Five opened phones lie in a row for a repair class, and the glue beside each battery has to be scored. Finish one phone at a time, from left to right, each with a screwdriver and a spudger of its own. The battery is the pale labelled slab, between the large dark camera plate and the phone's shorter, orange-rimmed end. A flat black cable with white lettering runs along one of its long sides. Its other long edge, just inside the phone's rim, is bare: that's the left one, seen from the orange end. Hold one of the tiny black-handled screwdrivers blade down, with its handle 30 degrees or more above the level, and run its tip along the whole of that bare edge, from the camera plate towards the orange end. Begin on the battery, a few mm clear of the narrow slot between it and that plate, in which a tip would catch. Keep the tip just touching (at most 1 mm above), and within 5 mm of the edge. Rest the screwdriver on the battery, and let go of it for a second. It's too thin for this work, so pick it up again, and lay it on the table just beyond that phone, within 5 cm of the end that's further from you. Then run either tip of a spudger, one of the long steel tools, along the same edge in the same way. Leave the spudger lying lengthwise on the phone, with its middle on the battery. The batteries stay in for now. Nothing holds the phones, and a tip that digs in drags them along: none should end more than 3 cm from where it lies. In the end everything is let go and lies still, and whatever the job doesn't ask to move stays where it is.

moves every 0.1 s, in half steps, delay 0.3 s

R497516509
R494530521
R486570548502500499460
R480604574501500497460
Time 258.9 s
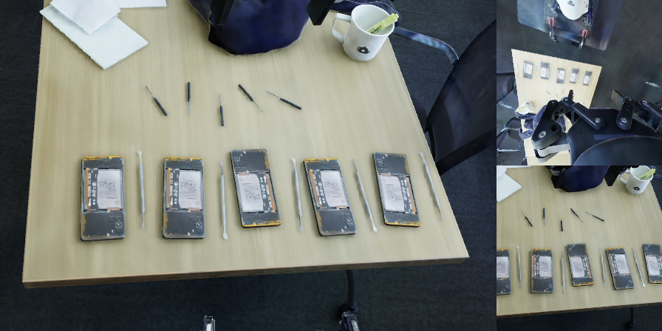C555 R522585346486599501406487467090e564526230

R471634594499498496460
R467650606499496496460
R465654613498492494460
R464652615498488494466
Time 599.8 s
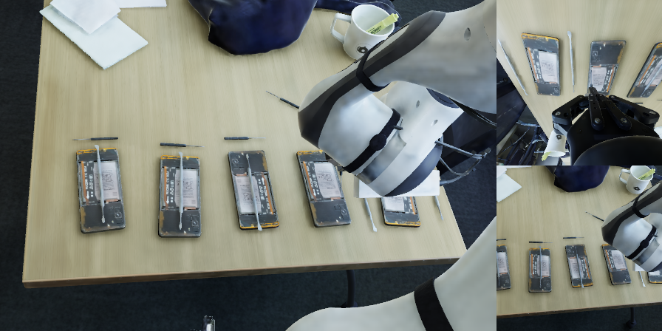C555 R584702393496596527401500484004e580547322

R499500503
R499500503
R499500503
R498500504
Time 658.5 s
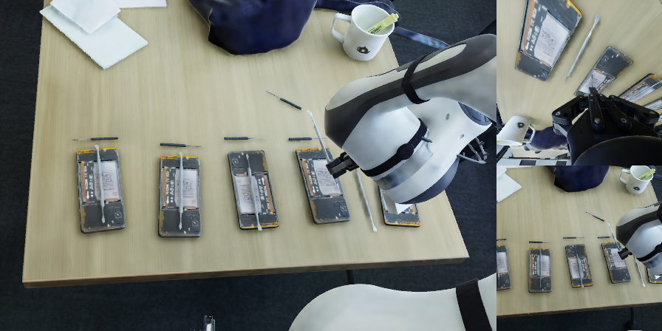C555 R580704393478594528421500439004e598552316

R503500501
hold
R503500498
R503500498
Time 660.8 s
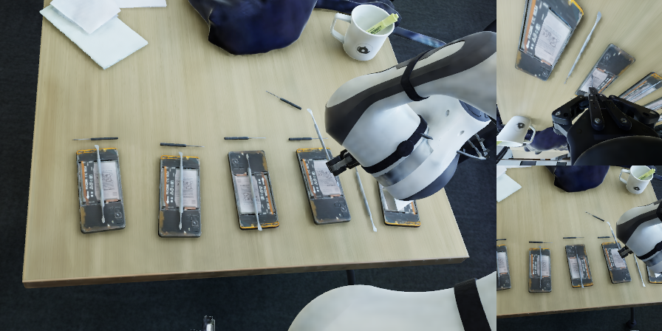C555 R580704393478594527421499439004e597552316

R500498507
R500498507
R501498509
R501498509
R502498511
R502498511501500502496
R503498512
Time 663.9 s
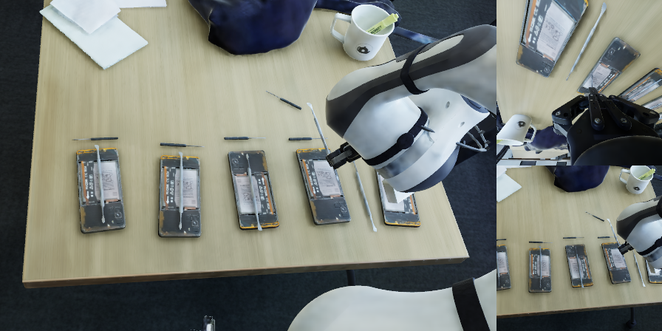C555 R580704396478594527421499439004e597553317

hold
hold
hold
hold
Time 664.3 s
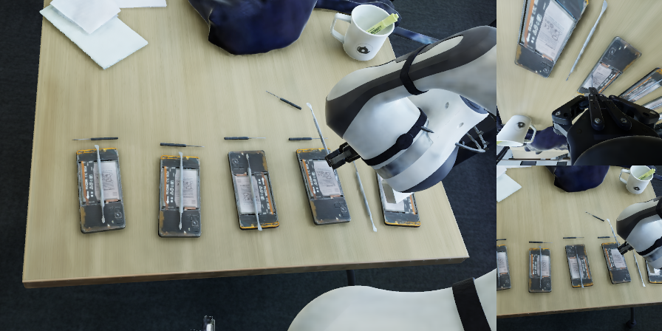C555 R580704397477594527421499439004e597553317

R501498502
hold
R499498503
R499498503
R499498503
R501500504
R501500504
R501500504501500502496
hold
R499502503
R499502503
R498502504
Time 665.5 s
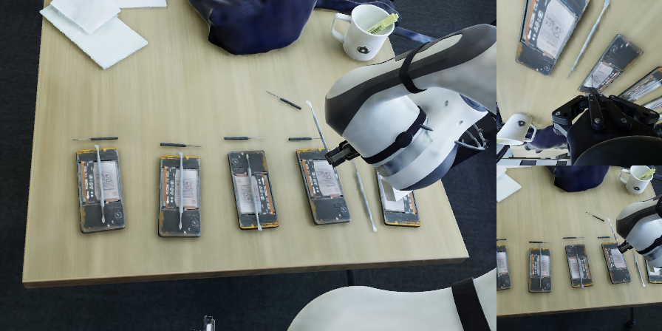C555 R580704398478593528421499439004e597553317

R498502504
R498500504
R498500504
R498498504
R496498505
R496498505
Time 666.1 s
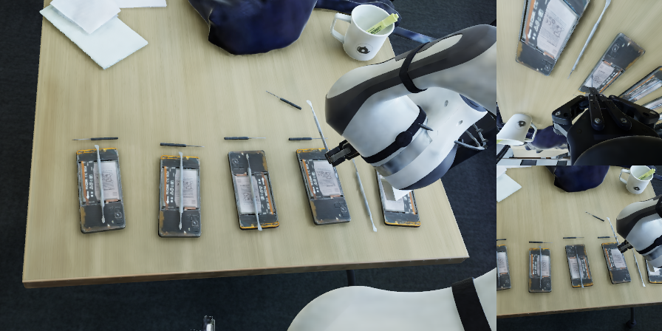C555 R580704398478593528421499439004e597554317

R496500505
R494500506
R493500504
R493500504
R493500504
R493500504
R493500504
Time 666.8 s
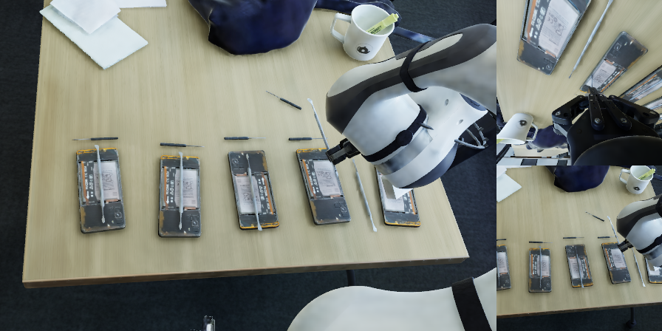C555 R580704399478593528420499439004e597554318

R495500503
R495500503
R498498504
R498498504
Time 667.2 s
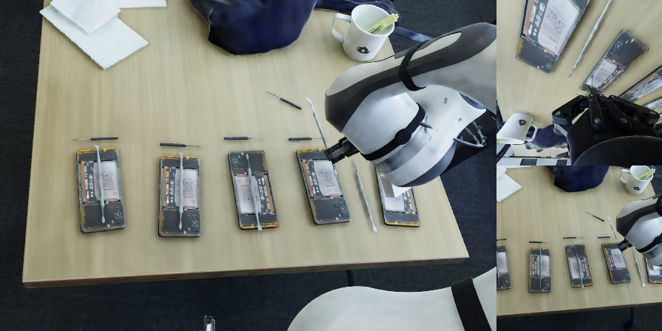C555 R580704400477593528421499439004e597554318

hold
R497500502
R497500502
hold
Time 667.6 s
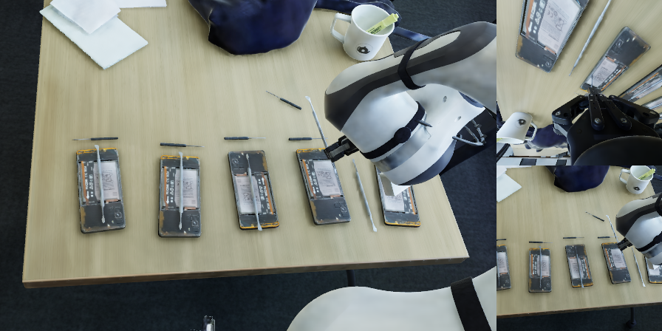C555 R579704400477593528421499439004e597554318

R499500503
R499500503
R499500503501502502496
R499500503
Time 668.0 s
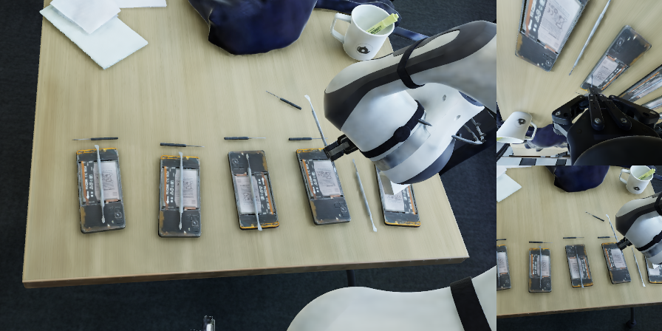C555 R579704401477593528421499439004e597554318

R499500503
R499500506
R499498506
R499498506
R498498504
R498500504
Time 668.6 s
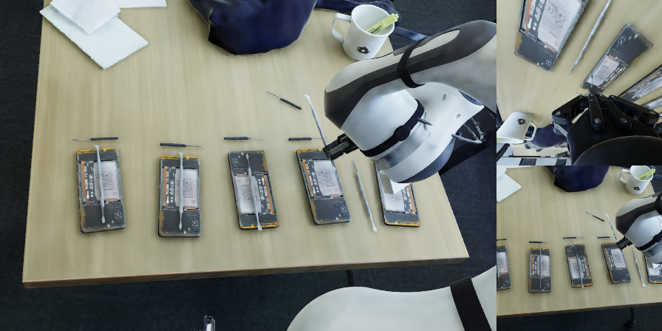C555 R579704402477593528421499439004e597555319

hold
hold
hold
hold
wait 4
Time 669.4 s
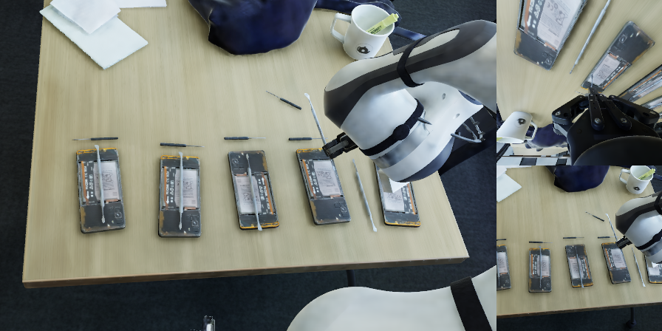C555 R579704402476593529421499439004e597555319

R501498502
hold
R501498504
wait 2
R499500503
R499502503
R498502504
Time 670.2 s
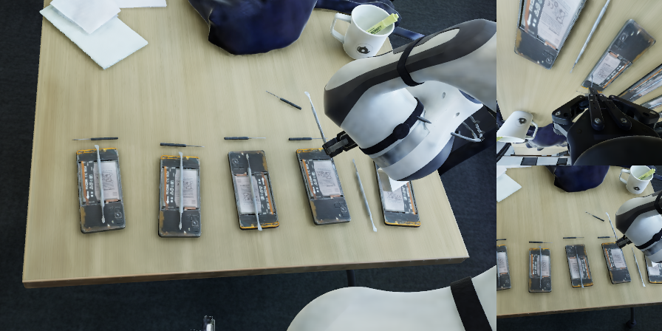C555 R579704403476593529421499439004e597555319

R498502504
R498500504
R499500506
R501500504
R499502503
R499502503
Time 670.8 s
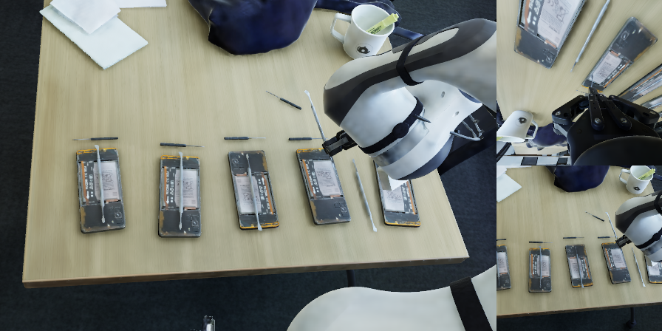C555 R579704403476593529420499439004e597555319

hold
R499502503
hold
R499502503
hold
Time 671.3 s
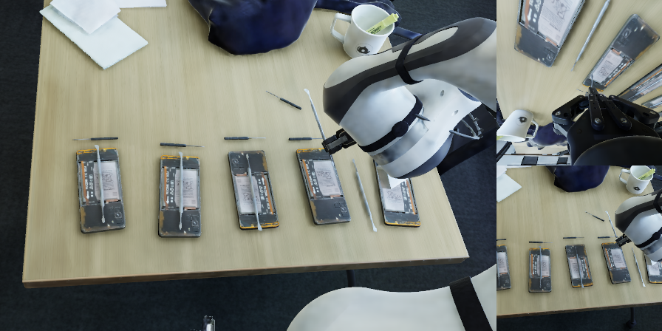C555 R578703404476593530420499439004e597556319

R501502502
hold
R503502501
R503502501
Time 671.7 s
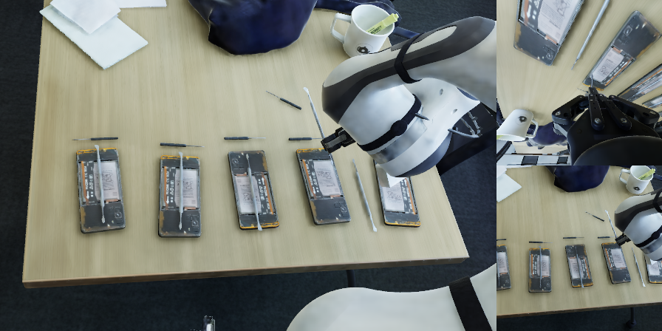C555 R578703405476592530420499439004e597556320

R503502501
R501502502
hold
hold
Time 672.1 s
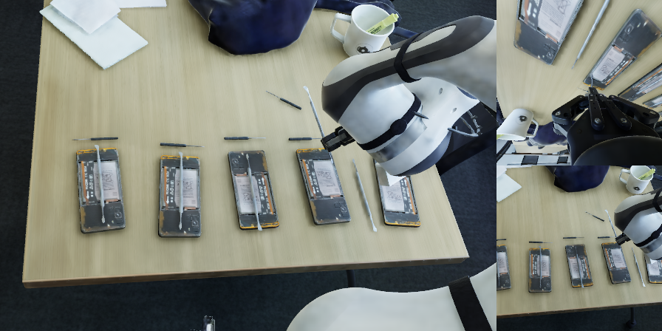C555 R578703406476592530420499439004e596556320

R502504499
R504504499
R504504499
R504502502500500500496
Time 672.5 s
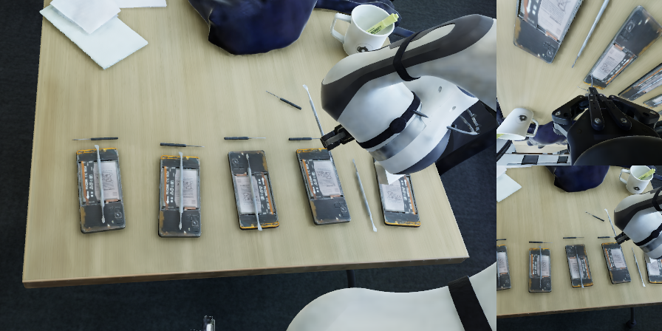C555 R578703406476592530420499439004e596556320

hold
R501502502
hold
R501502502
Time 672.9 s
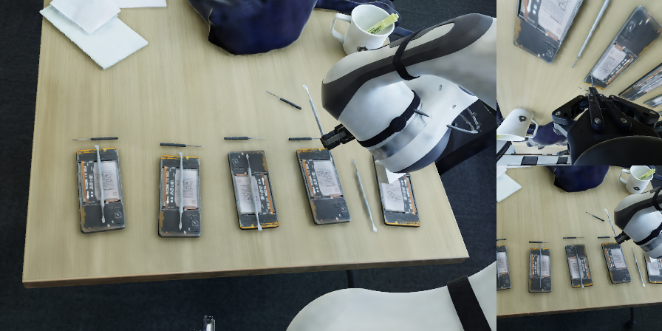C555 R578703407476592530420499439004e596556320

R501500504
R501500504
R501500504
hold
R499500503
hold
R499500503
R499502503
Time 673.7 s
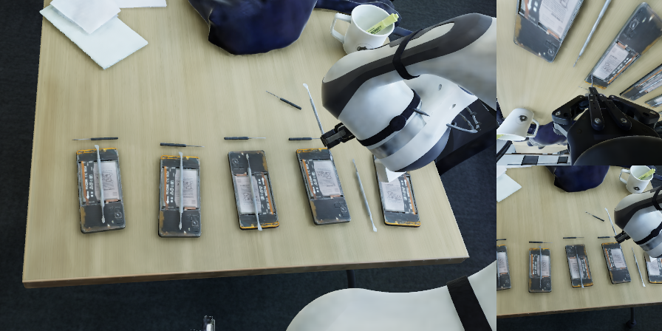C555 R578703407476592530420499439004e596557321

R499502503
hold
hold
hold
hold
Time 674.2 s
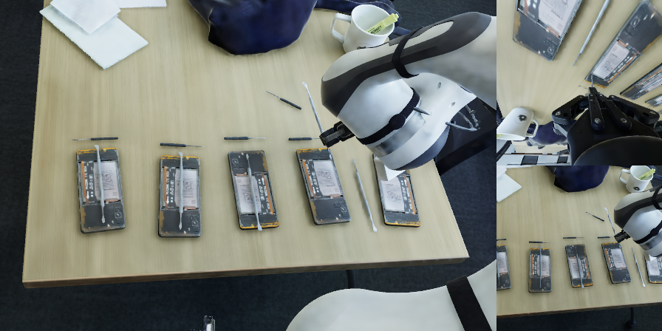C555 R578703408476592530421499439004e596557321

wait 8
R500500500
hold
hold
R500502500
hold
hold
hold
hold
hold
hold
hold
R500502500501500502496
hold
R500500500
hold
hold
hold
R501482497
R499464496
R499434481
R501408466
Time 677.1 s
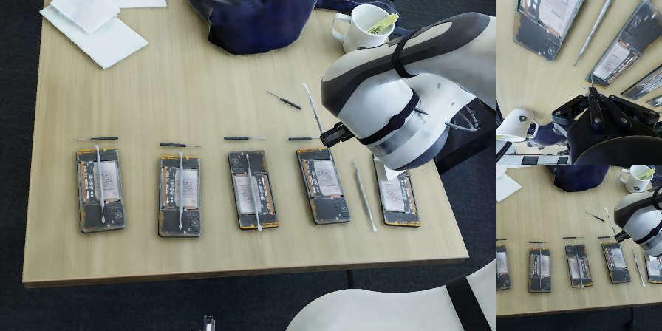C555 R578704408476592530420499440004e596557321

R502418460
R502438460497498495496
R498462465496498493496
R494476473495498496496
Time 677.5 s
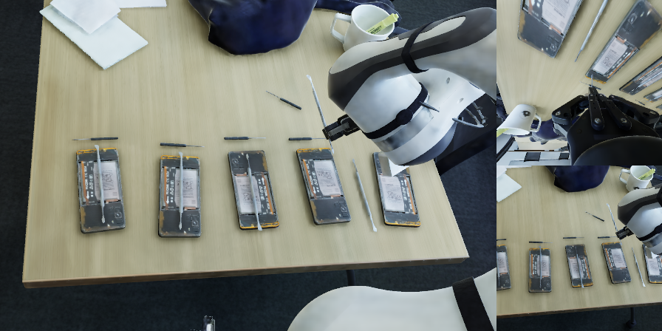C555 R578698409474591532420498440004e597555318

R493482478
R494482484
R497484488
R497486492
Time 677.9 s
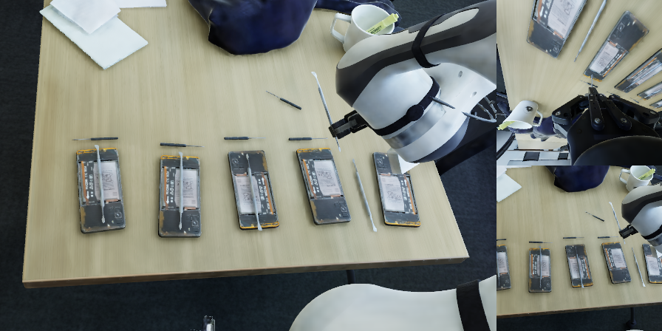C555 R579694406475592531420498439004e596550314

R498490494
R501496497
hold
R503506501
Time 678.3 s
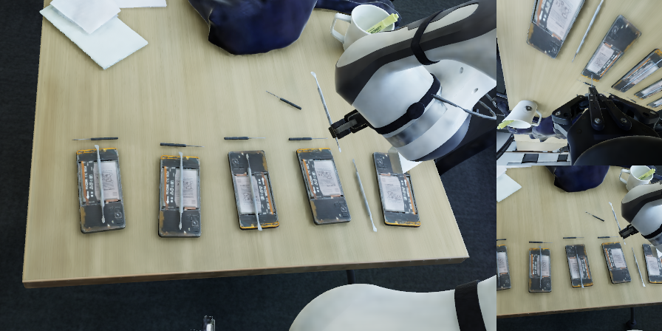C555 R578692404476592529421498439004e595547313

R502506503
R502506503
R502506503
R502506503
R502506503
R501506504
R499504503
R498504504
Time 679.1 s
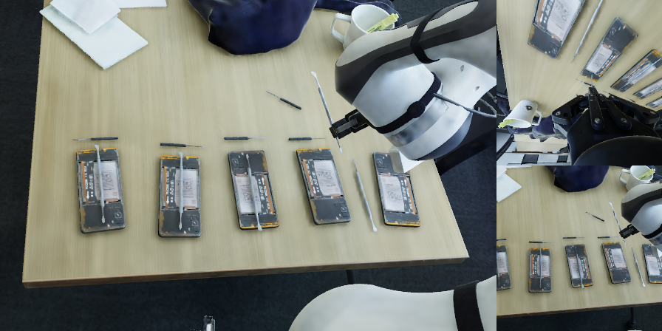C555 R578691404476593529420499439004e594546313

R499504506
R499502506
R502500506
R502500503
hold
